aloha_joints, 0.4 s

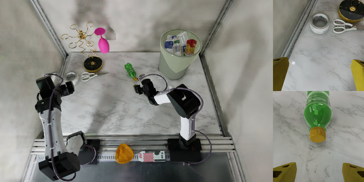R joints 37 112 49 31 9 5, 415 -42 52, 77 36 -52, 43 -91 1, 55. L joints 23 52 55 -42 3 3, 273 403 251, 74 23 -63, 30 -96 0, 81. Camera -166 -6 965, 50 -1 -87, -1 -100 1
[0.394, 0.912, 0.953, -0.726, 0.044, 0.052, 0.88, 0.648, 1.951, 0.857, 0.539, 0.154, 0.087, 0.59]

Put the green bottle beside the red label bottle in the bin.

[0.394, 0.912, 0.953, -0.726, 0.044, 0.052, 0.88, 0.634, 2.111, 1.041, 0.541, 0.144, 0.091, 0.58]
